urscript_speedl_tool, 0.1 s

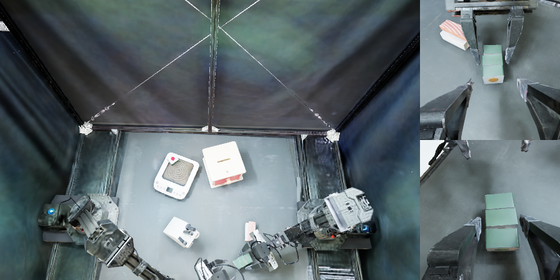R 161 1221 75, -75 55 -37, -45 0 89, 47. L 98 1173 38, 72 54 42, 49 2 -87, 53. Camera 1254, 2 90 44, 100 -2 0

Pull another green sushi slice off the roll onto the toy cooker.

speedl(in_tool([0.000, 0.000, 0.000, 0.00, 0.00, 0.00]), a=5) # right
rq_move(66) # right
speedl(in_tool([-0.088, 0.000, 0.120, 0.00, -0.01, 0.04]), a=5) # left
rq_move(44) # left
